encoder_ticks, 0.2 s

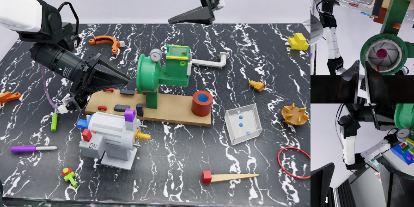R joints 19 112 104 -48 -60 77, 360 -3 278, -3 90 -43, -60 -36 -72, 83. L joints -8 109 67 -58 61 -96, 277 98 128, -22 -86 -47, 96 -10 -25, 10. Camera -104 -8 483, 67 5 -74, 6 -100 -2
2268,3326,3231,1506,1363,2919,83,1952,3285,2807,1389,2741,954,10

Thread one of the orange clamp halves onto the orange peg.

2268,3326,3231,1506,1363,2919,83,1985,3309,2830,1357,2730,994,11
